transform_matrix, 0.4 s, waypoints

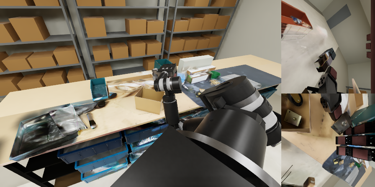R 515 -724 170, 79 -25 -56, -41 -89 -19, 33, tips -24 91 162, -21 146 173, -39 142 127, -37 161 101. L 405 480 60, 94 -1 -34, -12 -94 -32, 122, tips -34 -91 164, 70 -223 214, 65 -250 189, 62 -267 155. Base. Head -44 38. Camera 89 -40 655, 56 -55 -61, -70 -72 1
right matrix: 0.447 -0.413 0.794 0.515 -0.381 -0.891 -0.248 -0.724 0.809 -0.191 -0.555 0.170; gripper: 0.033; thumb: -0.024 0.091 0.162; index: -0.021 0.146 0.173; middle: -0.039 0.142 0.127; ring: -0.037 0.161 0.101
left matrix: 0.319 -0.125 0.940 0.405 -0.342 -0.940 -0.009 0.480 0.884 -0.318 -0.342 0.060; gripper: 0.122; thumb: -0.034 -0.091 0.164; index: 0.070 -0.223 0.214; middle: 0.065 -0.250 0.189; ring: 0.062 -0.267 0.155
base: 0.000 0.000 0.000
head: -0.766 0.663

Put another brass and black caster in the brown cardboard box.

right matrix: 0.215 -0.575 0.790 0.507 -0.597 -0.717 -0.359 -0.597 0.773 -0.395 -0.497 0.235; gripper: 0.032; index: -0.021 0.147 0.173; ring: -0.037 0.161 0.102
left matrix: 0.319 -0.124 0.940 0.405 -0.342 -0.940 -0.008 0.480 0.884 -0.318 -0.342 0.060
